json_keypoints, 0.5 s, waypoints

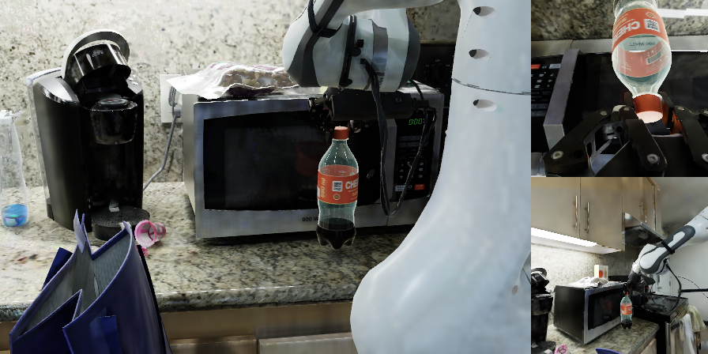R 647 -142 234, 56 -10 -82, 17 99 -1, 30. Camera -431 351 536, 90 -30 -31, -31 -95 1
{"arm": {"points": [579.8, -129.7, 332.4, 642.8, -166.5, 233.8, 651.2, -116.7, 233.5]}}

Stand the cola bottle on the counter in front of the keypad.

{"arm": {"points": [546.3, -207.0, 333.5, 593.8, -257.8, 235.2, 606.5, -241.8, 235.2]}}
